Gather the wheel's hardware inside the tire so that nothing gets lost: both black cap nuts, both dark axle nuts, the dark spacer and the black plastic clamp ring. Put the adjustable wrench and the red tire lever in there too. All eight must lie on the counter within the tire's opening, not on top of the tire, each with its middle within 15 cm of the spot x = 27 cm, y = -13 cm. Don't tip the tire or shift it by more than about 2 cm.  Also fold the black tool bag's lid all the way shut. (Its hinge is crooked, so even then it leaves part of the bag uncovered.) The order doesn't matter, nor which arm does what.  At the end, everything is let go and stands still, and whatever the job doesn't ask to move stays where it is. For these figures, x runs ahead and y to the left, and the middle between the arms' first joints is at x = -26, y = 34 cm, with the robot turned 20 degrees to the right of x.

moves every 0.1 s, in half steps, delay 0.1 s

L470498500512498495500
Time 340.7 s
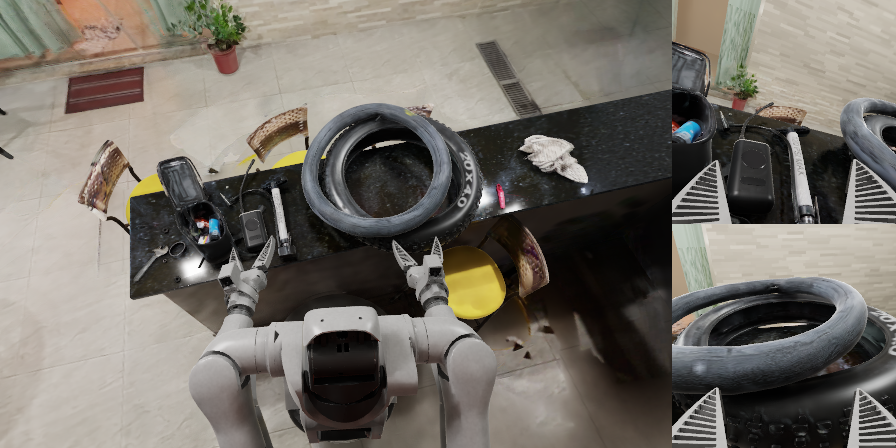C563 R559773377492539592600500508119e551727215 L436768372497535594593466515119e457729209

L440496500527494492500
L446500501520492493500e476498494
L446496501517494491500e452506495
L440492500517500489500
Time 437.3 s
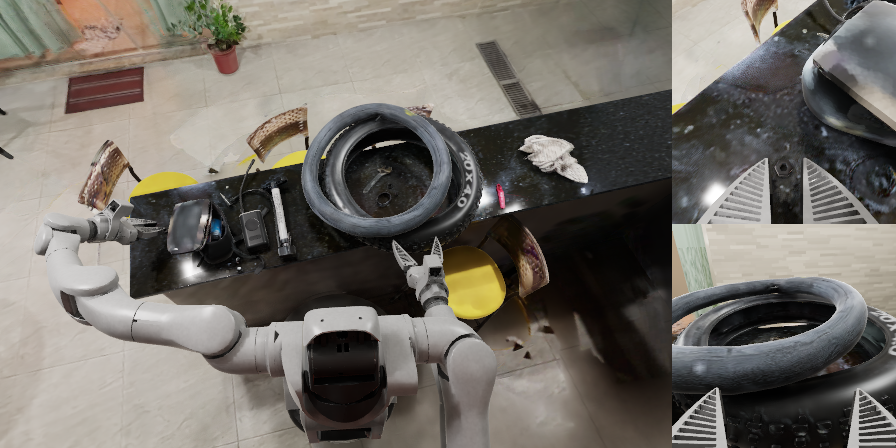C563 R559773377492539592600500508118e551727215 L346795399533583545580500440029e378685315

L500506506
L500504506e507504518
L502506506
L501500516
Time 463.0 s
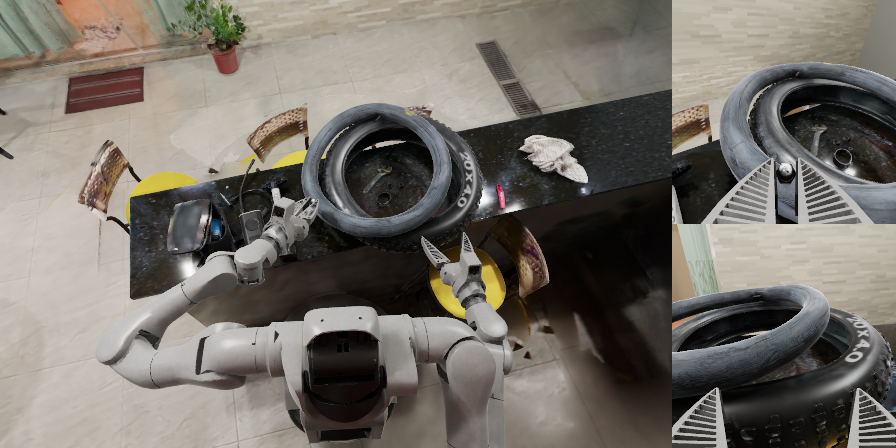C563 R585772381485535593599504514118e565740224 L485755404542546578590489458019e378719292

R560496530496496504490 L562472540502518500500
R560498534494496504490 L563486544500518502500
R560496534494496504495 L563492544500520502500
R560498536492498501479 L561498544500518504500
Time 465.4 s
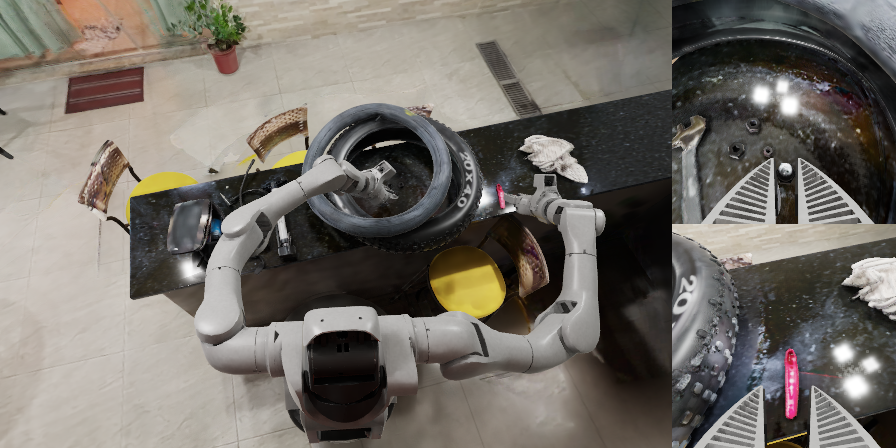C563 R651790427497578562600504500040e623729301 L551797431551580530553498415019e442707359

R515502541496506496500 L534524502500508506500
R506498528498504498500 L522516501500506504500
R505502518496504498500 L516508501
R501514512494502498500 L512506501500502502500
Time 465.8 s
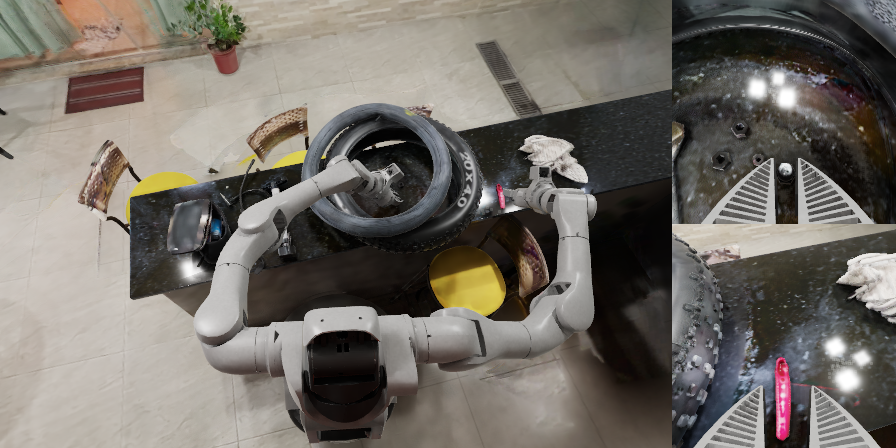C563 R652792433501580560600501497040e622727310 L555801431550582528550500413019e451704359

R501514510494502500500 L510506501
R501510510 L510502501
R499508508498502500500 L508502501500502500500
R498510506 L506504498
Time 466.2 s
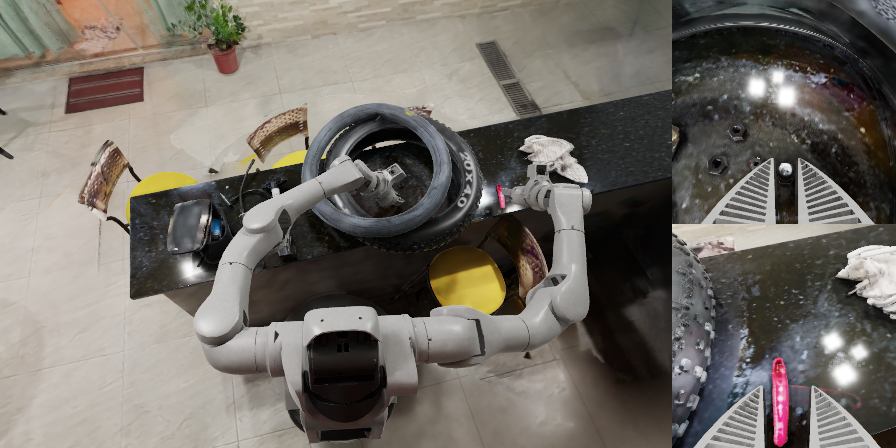C563 R653794435502581558600501496040e620727314 L556803431549583527549500413019e454703359

R498514502496502498500 L506502500500502502500
R500516502494502498500 L506502500
R500510500 L506500500
L504500500502502500516
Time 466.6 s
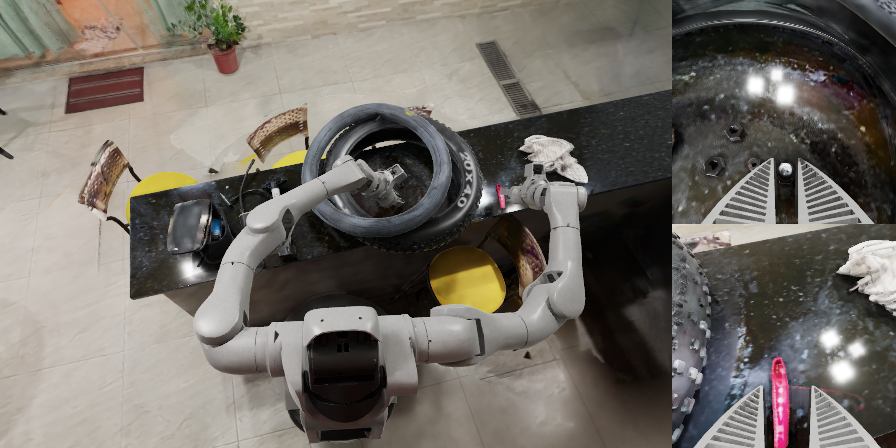C563 R653796436503582557600500494040e619728316 L557803431548583527548500412019e456702359

R498504498 L502502500500502500516
R498504496 L504500498500500500510
R498506496
R498504496 L504498498
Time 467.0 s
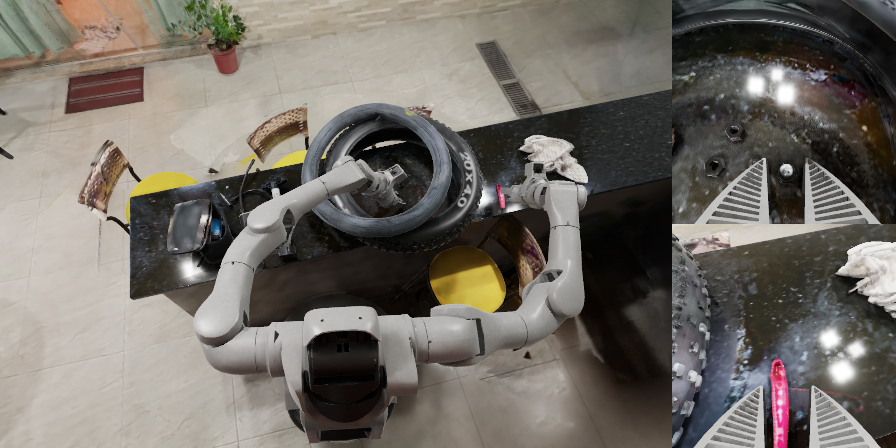C563 R653796436503583556600500494040e619728316 L557804432548583527548501412033e456702359

L504498494
L504498496
hold
hold
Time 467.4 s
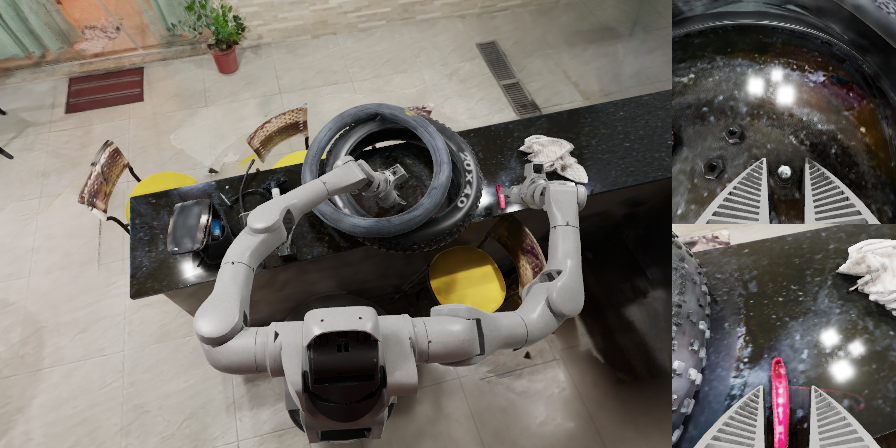C563 R653796436503583556600500494040e619728316 L558803431549583527548501412033e456702359

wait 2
R500504502 L498496500
R500508502 L496492498
R498510504500498500500 L496490498
R500506504 L496492502
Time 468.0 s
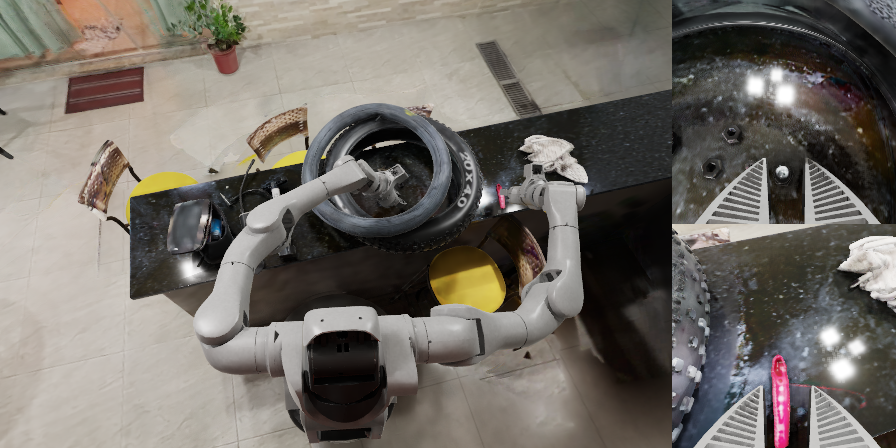C563 R652798435503583555600500495040e619728316 L557803431548583527548500412033e456702359

R499502508 L496492502
R499504508 L496488500
R499508508502498500500 L496486500
R502504506 L496490502
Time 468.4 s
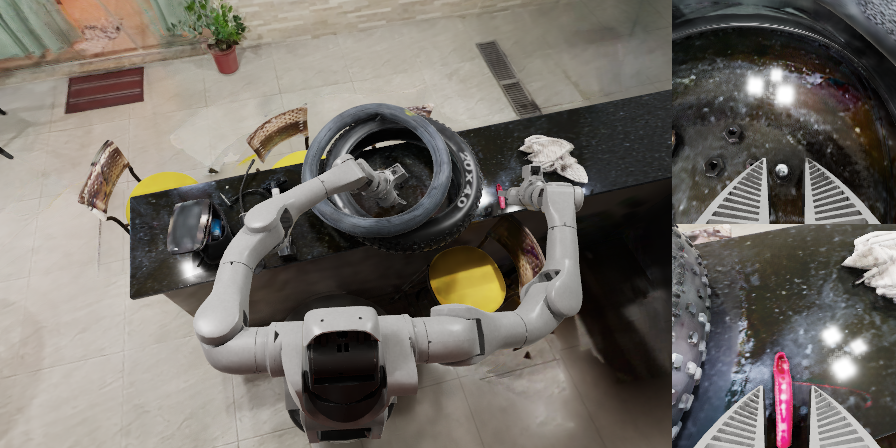C563 R652800435502583555600500496040e619729317 L557801430548583527548500412033e454702359

R501502508 L496490502
R501504508 L496488502
R499508508502498500500 L496486502
R500504506 L496490502
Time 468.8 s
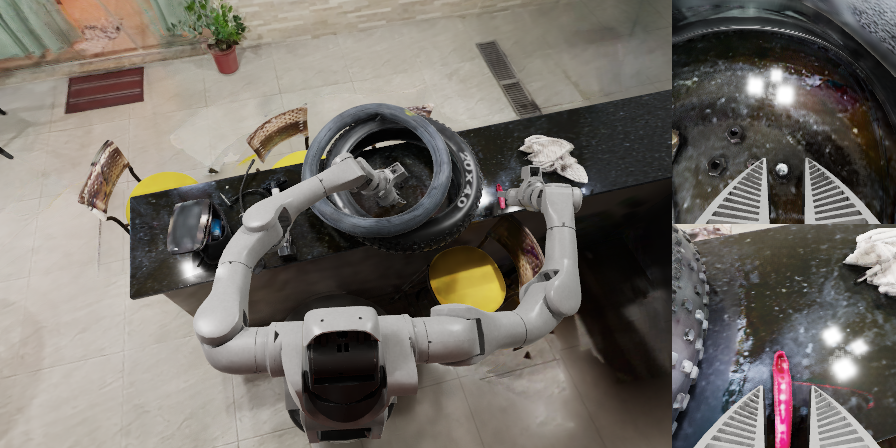C563 R652801436502583555600500496040e618729317 L557800430548583527548500412033e453701359

R500502506 L496492502
R500506506500498500500 L496490502
R500508506 L496486502
R499500510 L498490502
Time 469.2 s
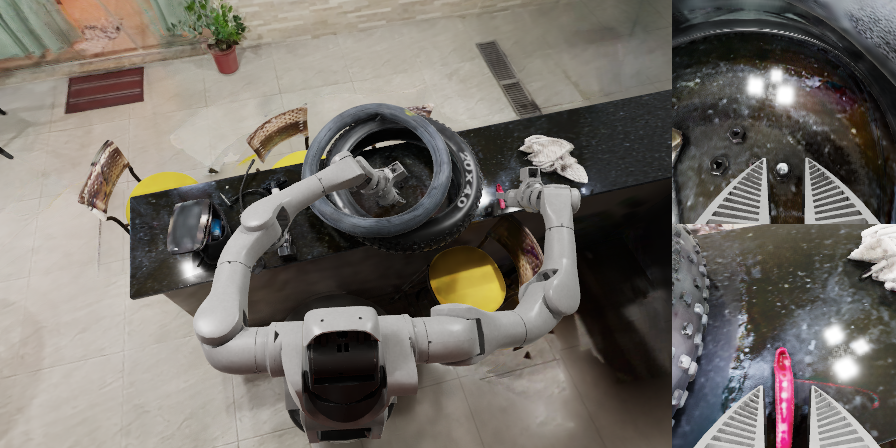C563 R652803436501584555600500497040e618730317 L556798430548583527548500412033e452701360

R499500510 L496490502
R499506508502498500500 L496488500
R499508508 L496486502
R500502506 L496490502
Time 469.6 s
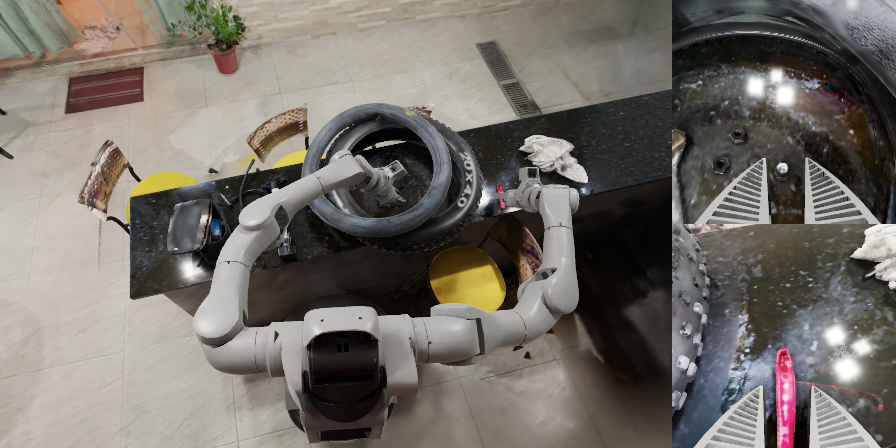C563 R651805436501583555600500498040e617730318 L556796430548583527548500412033e451700360

R500500506 L496490502
R502500506 L496490500
R502502506 L496488500
R500500506 L496490502
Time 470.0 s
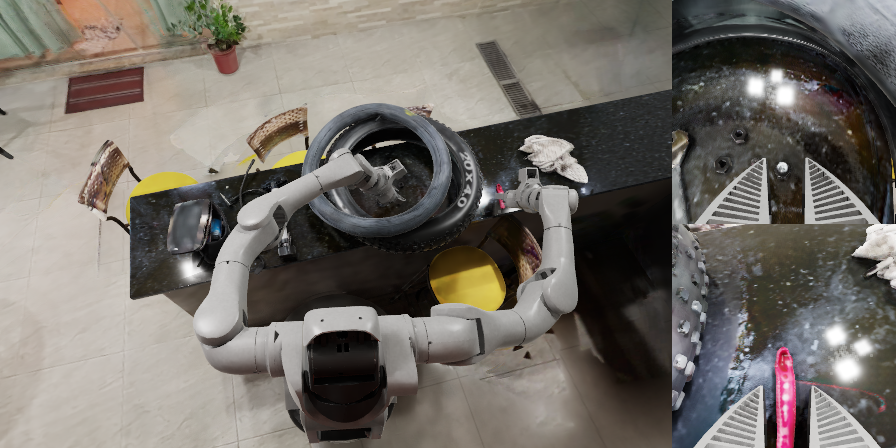C563 R651805436501583555600500498040e617730318 L555795429548583527548500412033e451700360

R500500506 L498494502
R502500506 L500496502
R502500506
R500498506
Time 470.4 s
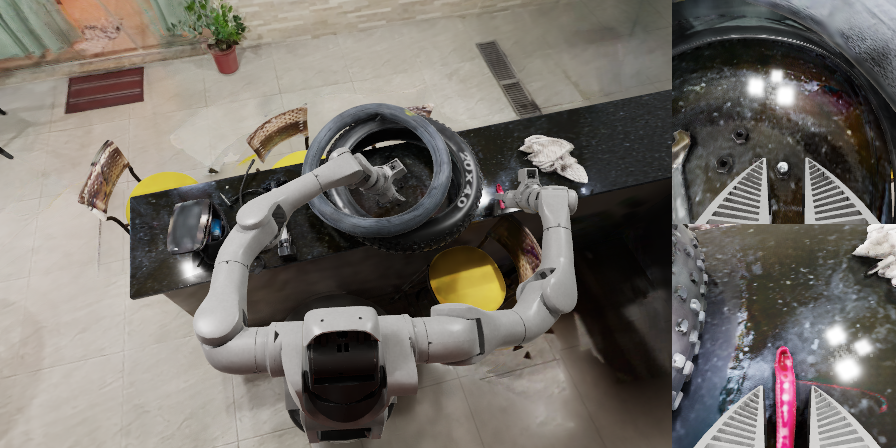C563 R651806437501583555600501498040e617731318 L555794429548583527548500412033e450700360

R500500506
R502500504
R502500504
R502500504 Le498488502
R502502504 Le498488502
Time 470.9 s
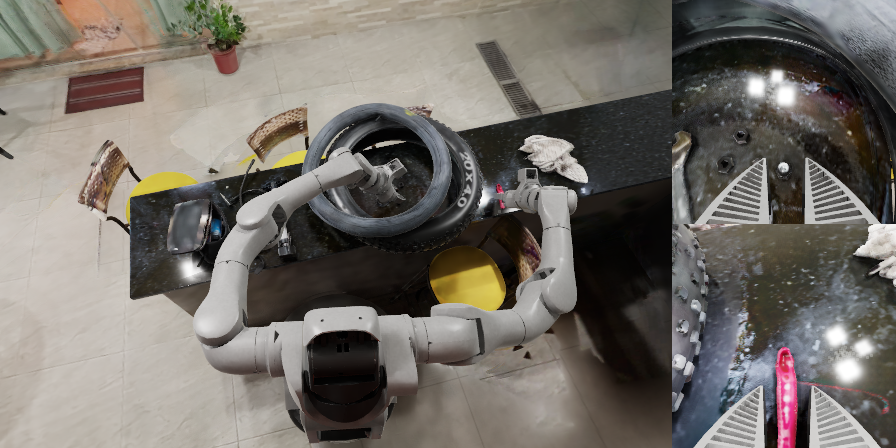C563 R651806437500583555600501498040e617731318 L555794429549583526548500412033e450699360

R504502504 L497498508
R502502502 L498502504
R502500504
R502500504
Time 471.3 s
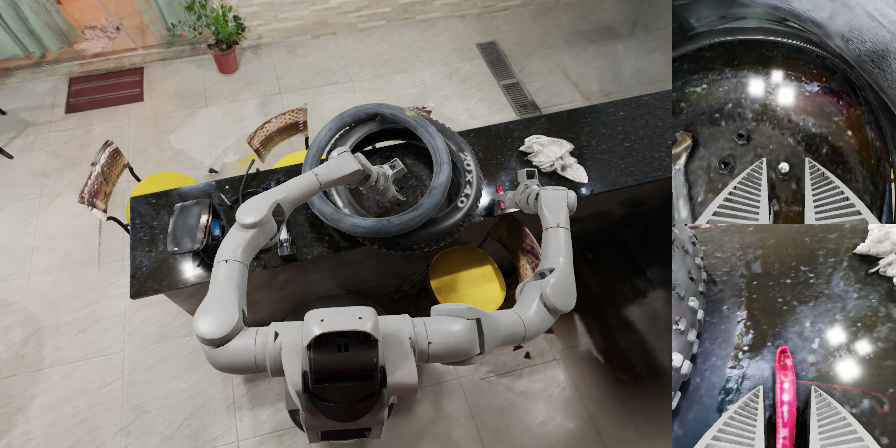C563 R651807437501583555600501498040e617731318 L555793430548583527548501412033e450698360

R500502504
R500502504
R500500500
hold
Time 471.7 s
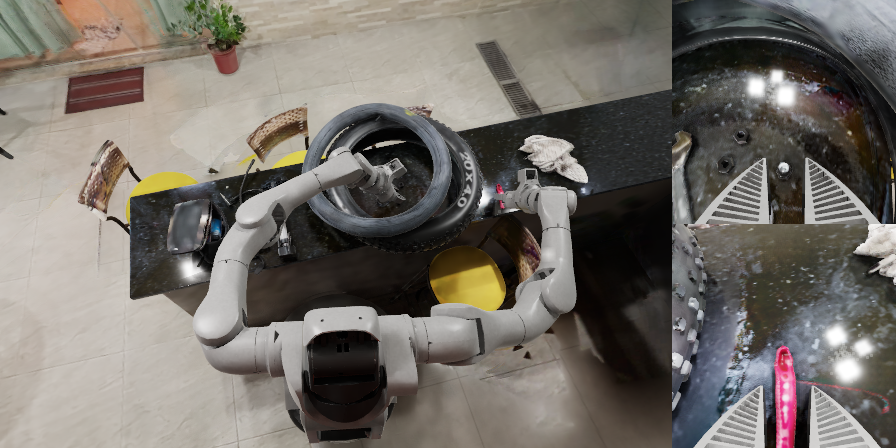C563 R651807437501583556600500498040e617731318 L555794430548583527548500412033e450698360

hold
hold
hold
R500500500500500500495
R500500500500500500495
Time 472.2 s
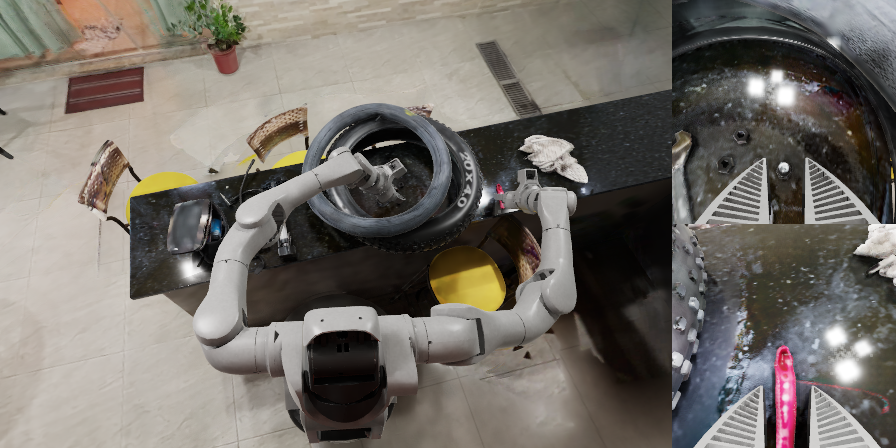C563 R651807437501583556600500498040e617731317 L555794430548583527548500412033e450698360

R500500502500500500490
R500500502500500500490
R498498500500500502490
R500498498500500500490
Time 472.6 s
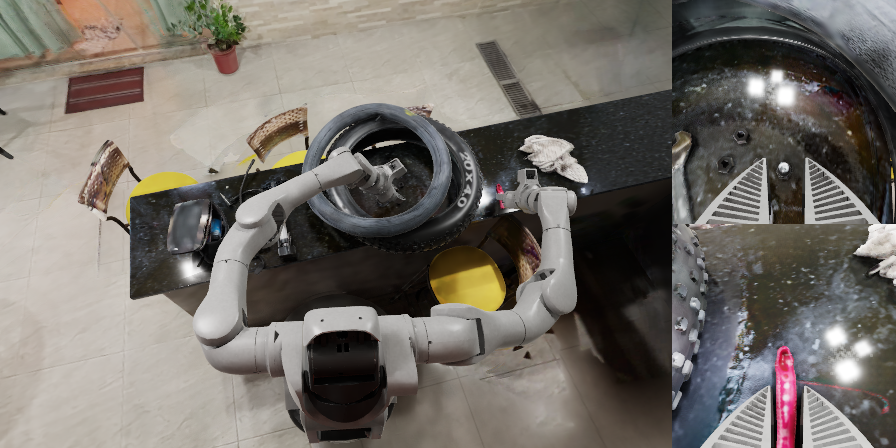C563 R651806437501583556600500499024e617731317 L555794430548583527548500412033e450698360

R500496500500500500490
R500496500500500500491
R502498500500502500492
R502496500500500500495
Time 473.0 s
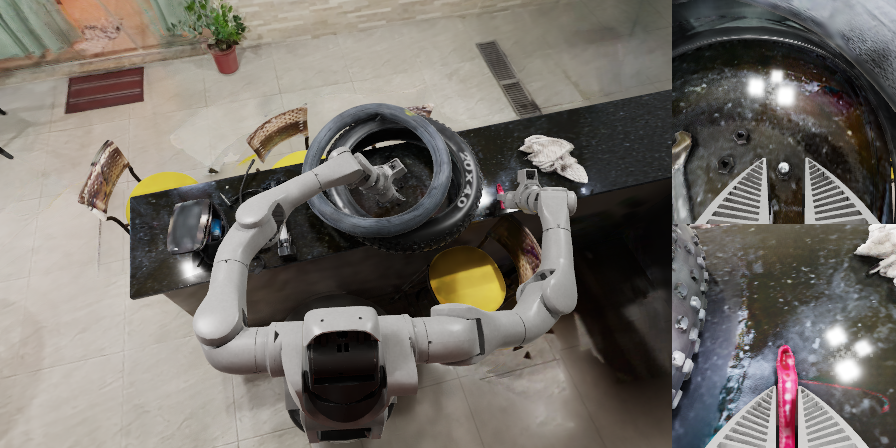C563 R651806436501583555600500498016e617731317 L555794430548583527548500412033e450698360

R498496502500500502495
R498498502500500502505
hold
hold
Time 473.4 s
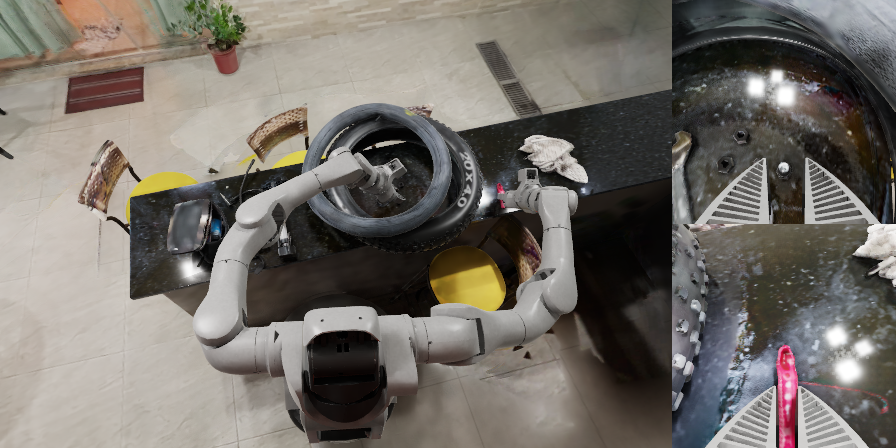C563 R651806437500583556600501498016e617730317 L555794430548583527548500412033e448699360

hold
R494474498502500502500 L486468497503492490500
R488446497504500502500 L472438496505484482500
R478424501508500504500 L445434488505476478500
R466418502508500506500 L433442480504474476500
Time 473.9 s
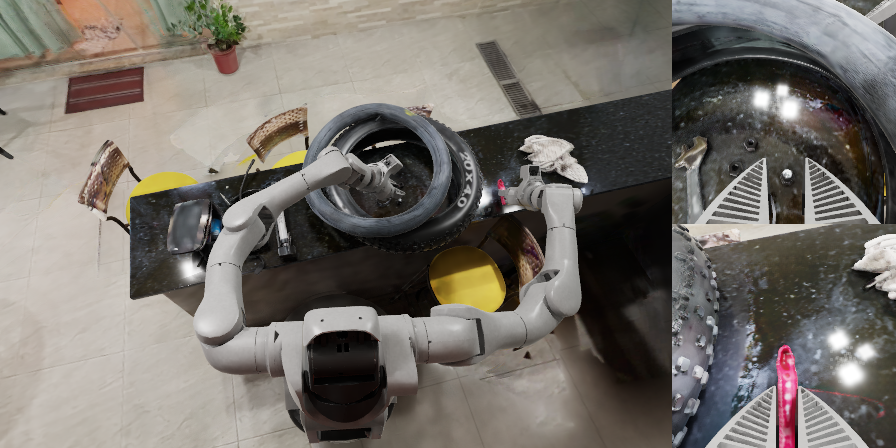C563 R648796438498581559600504498016e619729316 L551781430554576535557497418033e435705357

R457418507510498507500 L418452471504474476500
R453420511512498505500 L410458464503474478500
R445428515512496505500 L408460460503476480500
R435436516510496507500 L409460456503478482500
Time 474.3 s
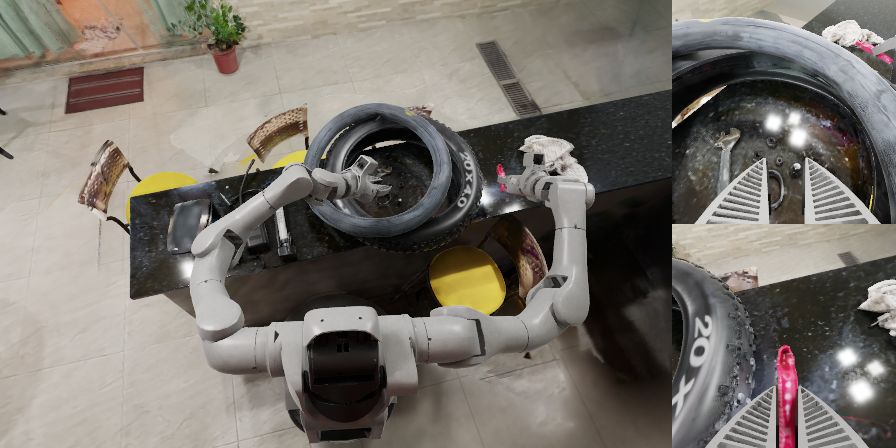C563 R640778440495576565600507500016e620727314 L535769425559565548570489429033e414719347

R439446518508496506500 L418466461503482486500
R445454519508496504500e502494502 L430476463503486490500
R449456519508496504500e506488496 L438476468503488492500
R457456519508496501500 L436476468503488492500
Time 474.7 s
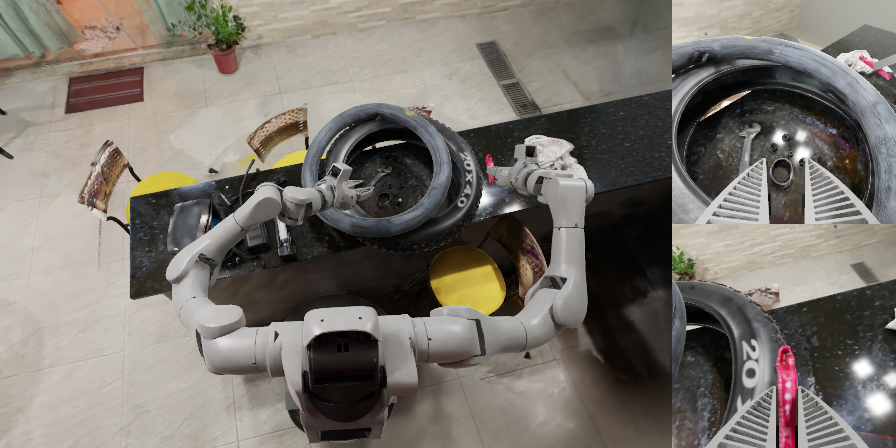C563 R629771443490573568599511502016e620728314 L522762419559559555575485436033e400724335

R455460521508496501500 L434476470501486490500
R449460521508494503500 L434480470501486492500
R447462519506494504500e504486506 L434484470502486494500
R447462519504496504500e508480506 L434484468502486494500
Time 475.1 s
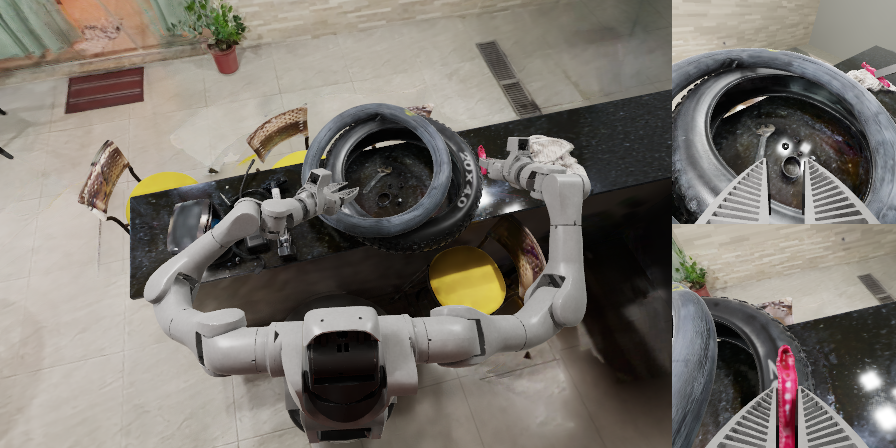C563 R618764446486570570599513507016e620727316 L508755413556554563581480444033e388723320

R456458523506498500500 L434488466500486494500
R452454525506498500500 L434496464500486496496
R442462522504496504500 L434504460500486500500
R443464520504496504500e503480512 L437510456500486500500
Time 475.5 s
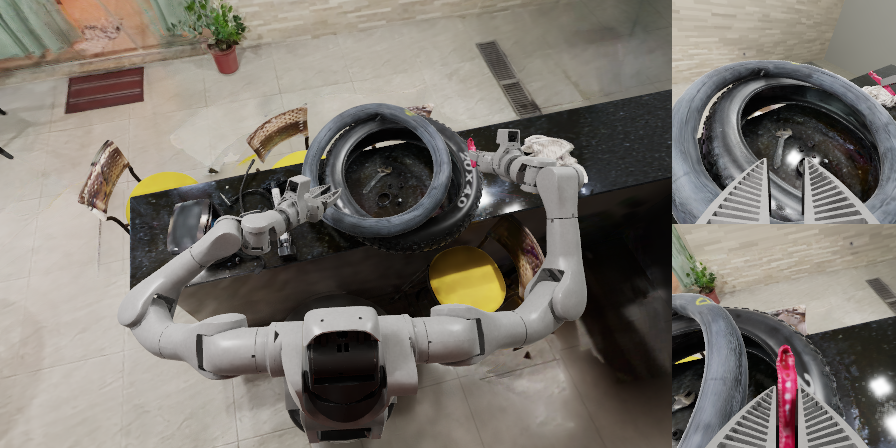C563 R610758450485568571599514508016e620725319 L496751409552551569585478452031e380718307

R441468518e507478508 L438526460498486504500
R453466521504500500500 L440546460494486506500
R447470521 L440548464494486506500e494504435
R439478518500498502500 L442554464494486508500e500526436
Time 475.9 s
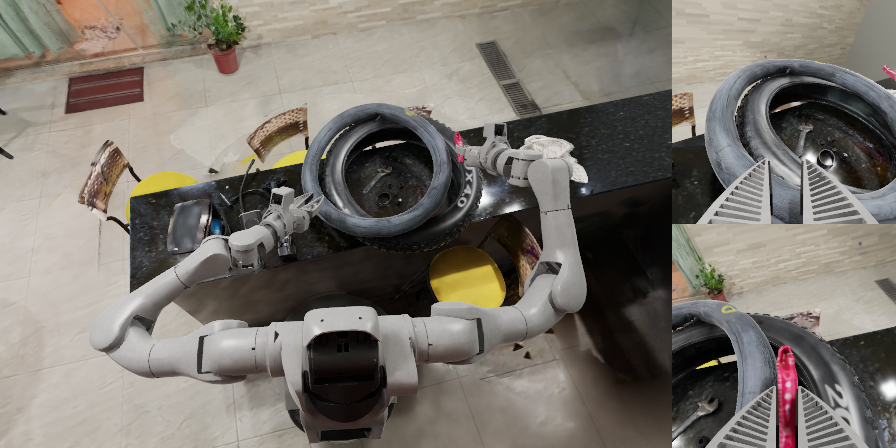C563 R598753453483568572598515509016e619723323 L481753403542551575591481462029e376711291

R435490514496496502500e492484530 L446564463492486505500
R437488516496496504500e494480528 L448558467492486505500
R452486523498502502500 L448558463492488505500
R450496525498502500500 L448550463494490506500
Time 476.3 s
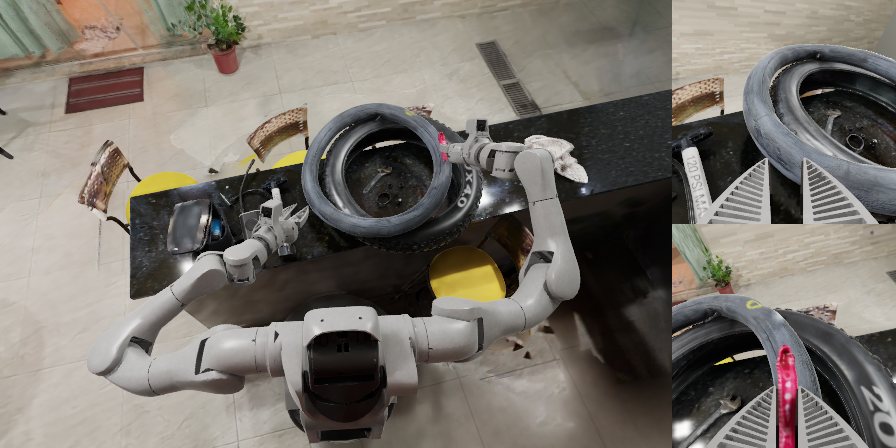C563 R587755454481571568598516511016e616722328 L471762399533555576594483472029e376714281

R441508520496500500500 L451554459492490505500
R445516519494500500500e482492529 L451552457490490505500
R449526519494500500500e484490527 L449548459492490505500
R462514528496504500500 L446546461494490506500
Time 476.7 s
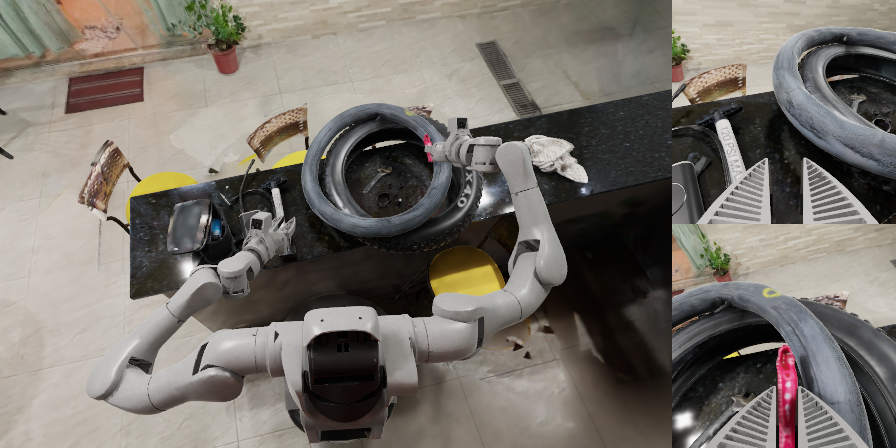C563 R576762457482575563598515510016e611723336 L458771392523560576597487481029e377718268

R460524526496504500500 L449544457492490505500
R456534523496504500500 L447542455492490505500
R463540522494504498500e476500525 L445538458492490505500
R469544520494504496500e481498523 L447538457492490505500
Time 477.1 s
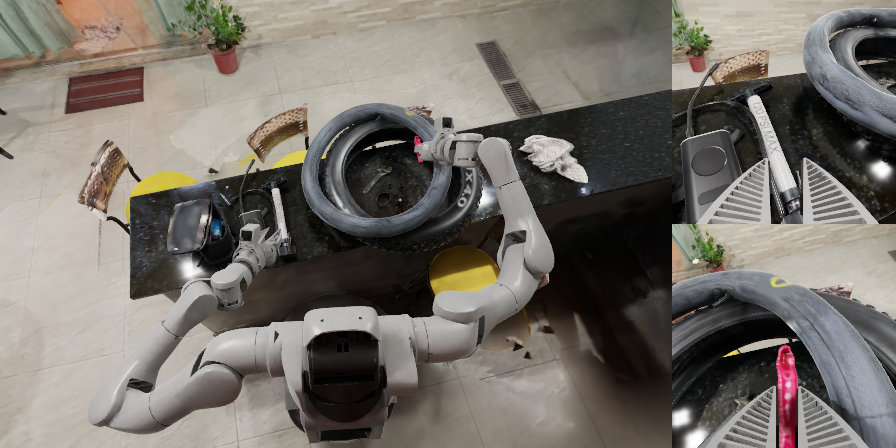C563 R568771460485579559599513508016e605724341 L447779385515564575599490488029e380719256

R476532527498506496500 L445536456492490505500
R476540525498508496500 L445536454492492505500
R479548521496508496500 L443534456492490505500
R483552519496508496500 L443534456492490505500
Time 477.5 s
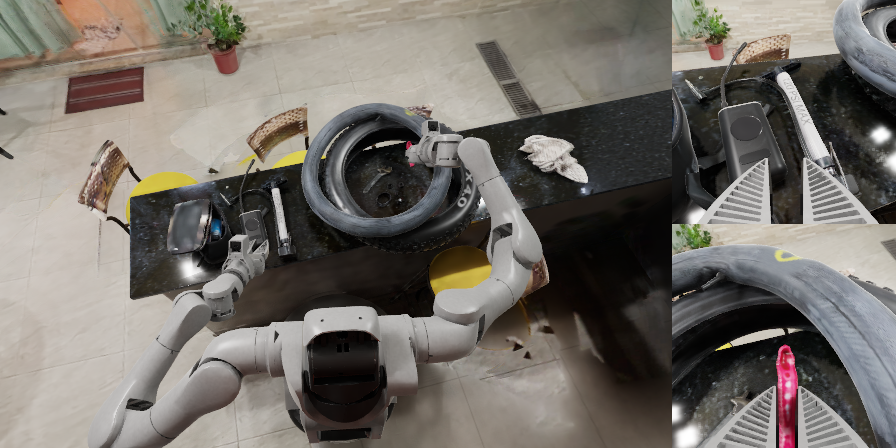C563 R564780463490581557600509503016e600726344 L435785377508568573600493496029e383718246

R487552517498508496500 L443532458492490507500
R493556516498510494500e477514509 L443534456492490507500
R497560512498510494500e478512507 L444530462492492505500
R503544516500510494500 L452528465492492503500
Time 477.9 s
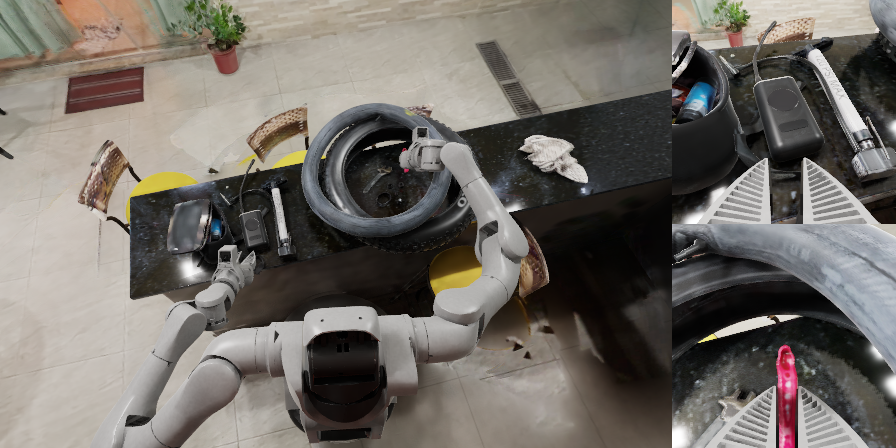C563 R563792465497583556600505498016e595729346 L424790370500572569600497502029e386717238

R501528512500508496500 L463522476496494504500
R502530506498506498500 L477512485
R506530506500506498500 L485508491498498502500e498488496
R506528504500506498500 L486506493e496490502
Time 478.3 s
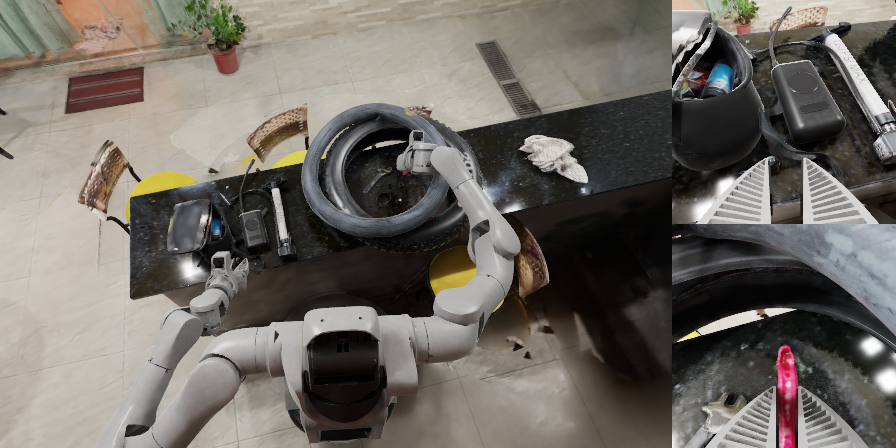C563 R563797467502583556600502494016e592731347 L420793367498573568600499505029e388715234

R504524502 L490504495
R506520502500504498500 L490502495498498502500
R504516504 L490500497
R502514502500504498500 L492500499
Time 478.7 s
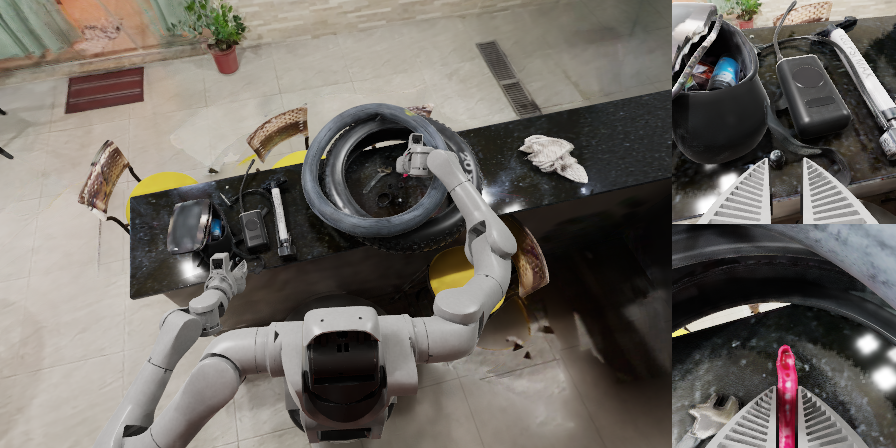C563 R564801467504583555600501492016e591733347 L418794366497574567600499506029e387714234

R504514502 L492502497
R504514502e504498500 L492502497
R504512502500504500500e504496500 L492502497
R504500506502504500516 L494500498
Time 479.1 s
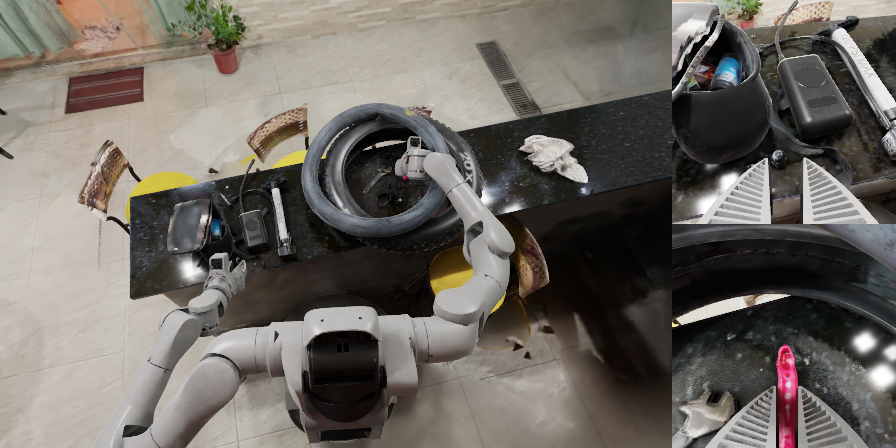C563 R564805467506584555600500490016e590733347 L418795366496574567600499506029e387714234

R504498506502502500516 L494500498
R502498504502502500512 L494500498
R502498504 L496500500
R502498502
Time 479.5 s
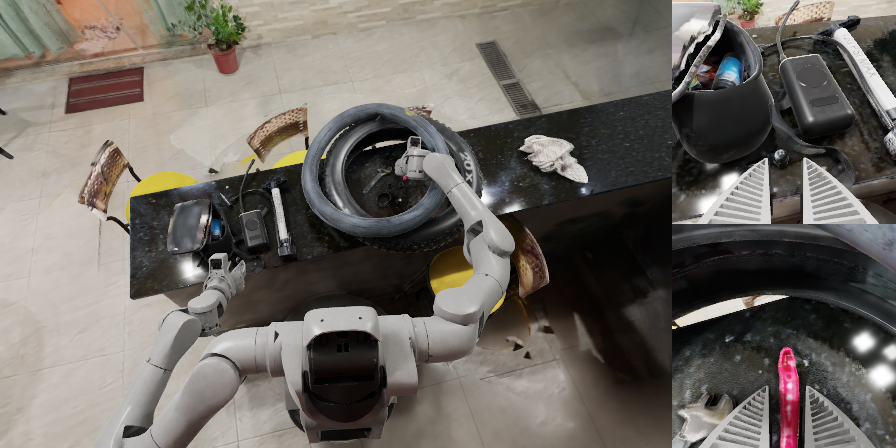C563 R565805468506583555599500490030e590733347 L417795366496574567600500506029e388714234

hold
hold
hold
hold
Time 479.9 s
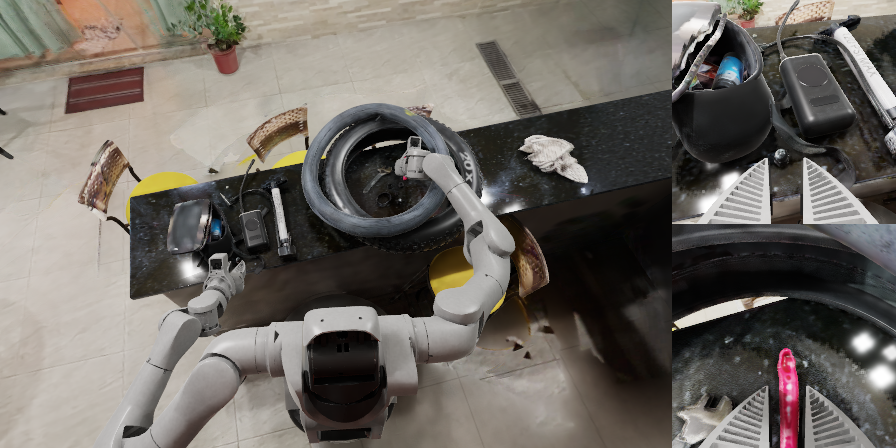C563 R565805468506583556599500489030e590733347 L417795366496574567600500506029e387714234

hold
L497514512
L495526522
L494526526
L494520524502498500500
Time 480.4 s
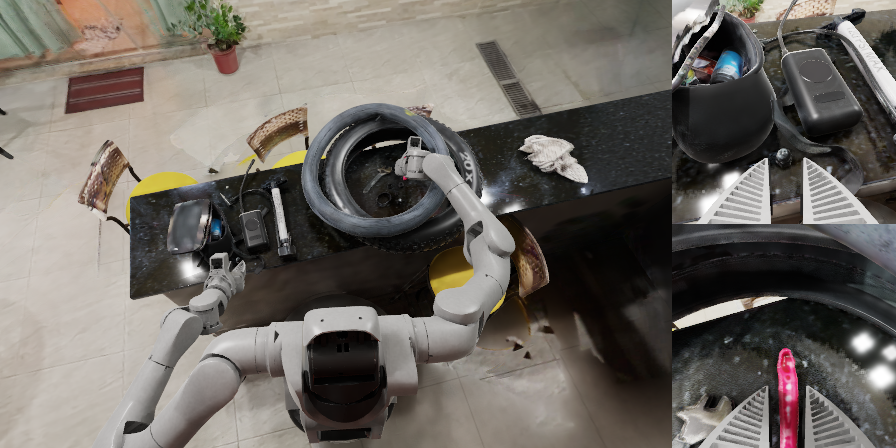C563 R565805468506583556599500489030e590733347 L416799368496575566600500506029e386716237

L497516520
L497506514
L497506512
L497508510
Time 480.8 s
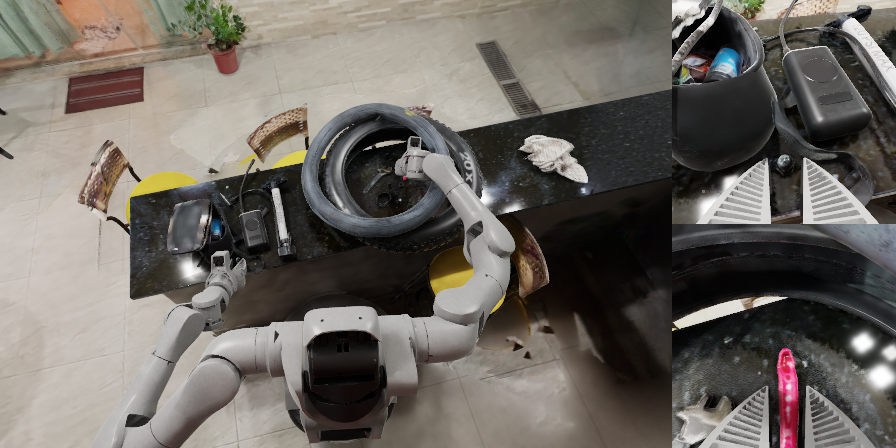C563 R565805468506583556599500489030e590733347 L416802371495575567600500507029e385718240

L497508510
L499508510
L501506508
L501502508
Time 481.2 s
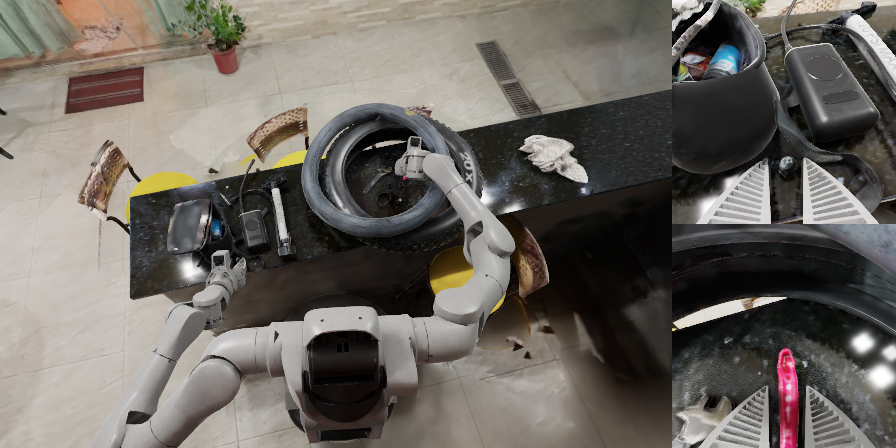C563 R565805468506583556599500489030e590733347 L415803372495575566600501507029e385718241

L502502506
L502504506
L502504504
L502502504500500500495
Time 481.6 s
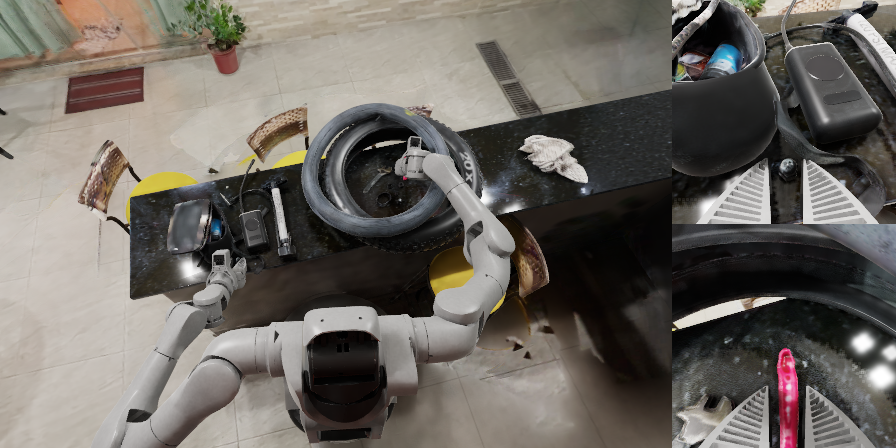C563 R565805468506583556599500489030e590733347 L415804373495574567600501507029e385719242

L502500504500500500495
L502500502500500500493
L502502500500500500493
L502502500500500500493
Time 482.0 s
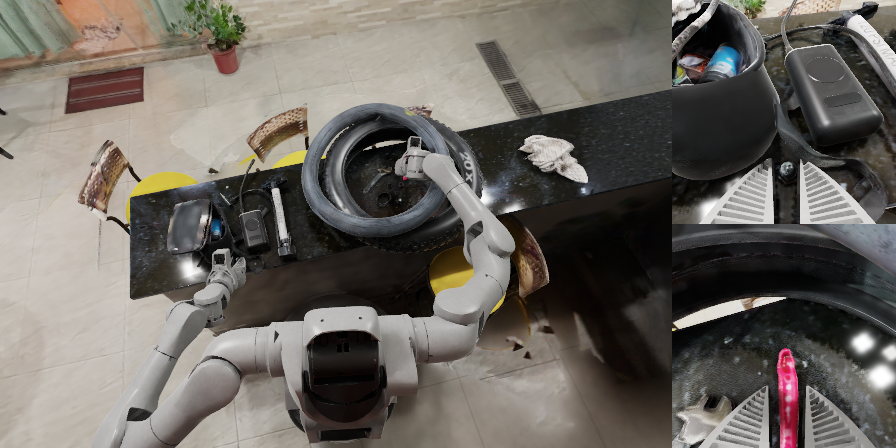C563 R565805468506583556599500489030e590733347 L415804373495574567600501507018e385719242

L500500500500500500493
L500500500500500500495
L500500500500500500495
R492464497500490502500 L528476504504504498507
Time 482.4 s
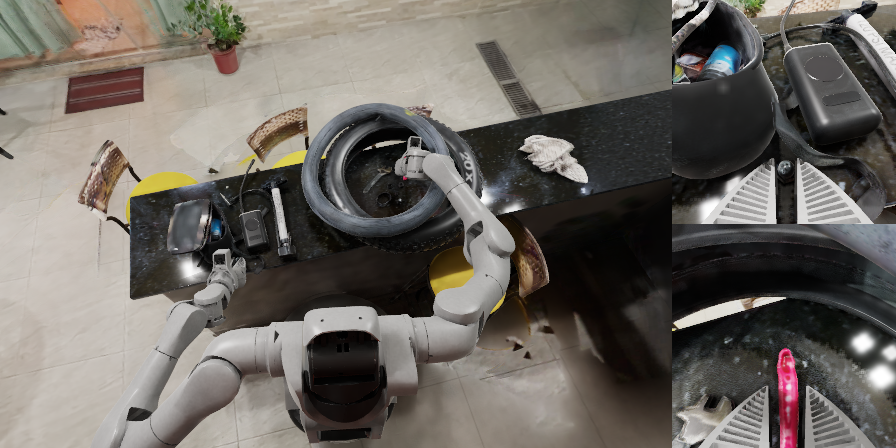C563 R565805468506583556599500489030e591732347 L415804373495574567600501507017e385719243

R484430493498482506500 L554450509508508497500
R483396489497474508500 L577432517512510495500
R487380487499470508500 L583430523512512493500
R507374482502476504500 L588430534515514491500
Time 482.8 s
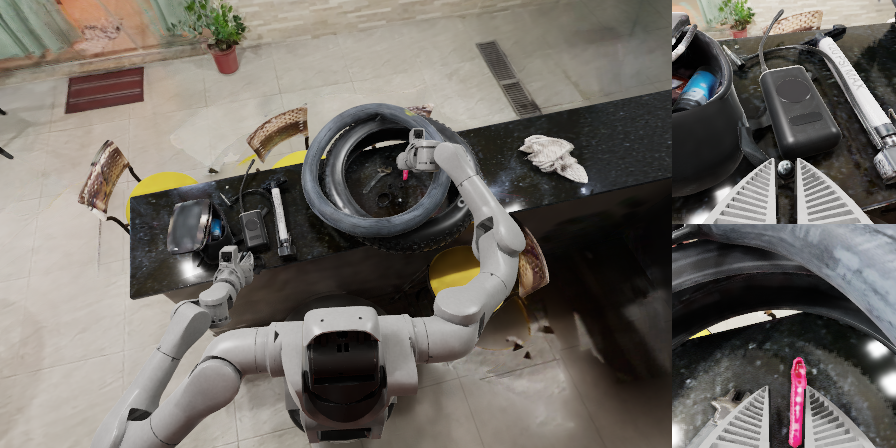C563 R561788466493583555600505505030e596725348 L428794376501570571600497501017e384720244

R525378478502484504500 L585430544514514493500
R535400478504492502508 L574440541512512493500
R537420482504498502508 L557446542512510495500
R537434480504500500505 L552454535512510497500
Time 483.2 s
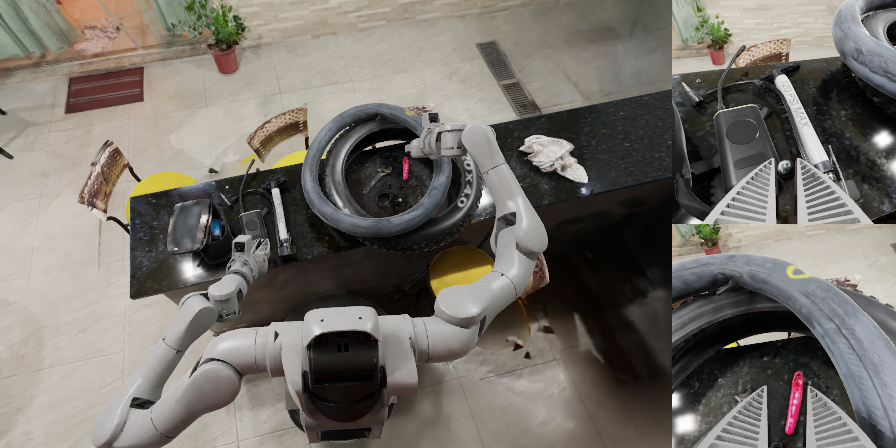C563 R567768462487582556599508511036e604716346 L442783383510564576599493493017e382722251

R527454488e535464480 L538466526508508499500
R547452481502504500500e544458473 L548456535510510495500
R573426481506508502500 L567442546514512493500e490514556
R586444475504512500500 L567438550514512493500
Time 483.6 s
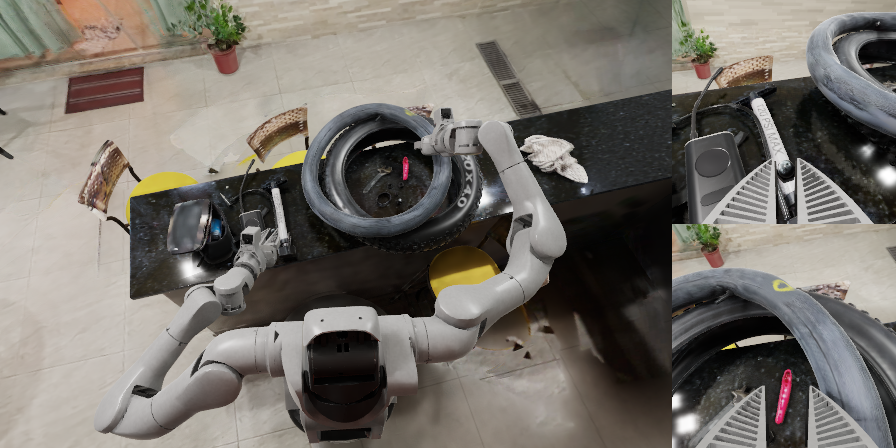C563 R576757458488580558599508509037e611710342 L453776389518558579598490485017e381723259

R576478467498510498500 L555442548512512495500
R570492464496510496500 L549446543512510497500
R565500456494512494500 L550448539510512497500
R559504448495512492500 L552448539510512497500
